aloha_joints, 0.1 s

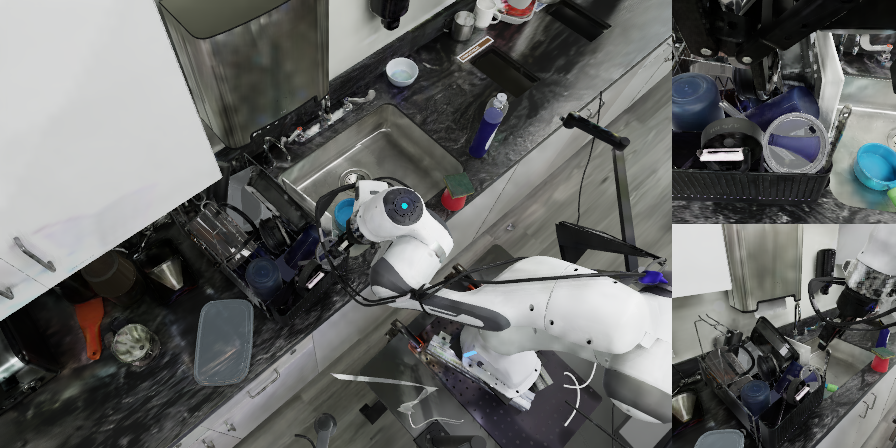R joints -4 -41 30 -157 18 141 5, 397 161 464, 38 1 -93, 8 -100 3, 88. Camera 49 510 1491, 34 -31 -89, -67 -74 0
[-0.070, -0.711, 0.530, -2.746, 0.313, 2.460, 0.095, 1.00]

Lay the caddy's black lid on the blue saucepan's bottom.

[-0.046, -0.690, 0.615, -2.746, 0.338, 2.501, 0.169, 1.00]
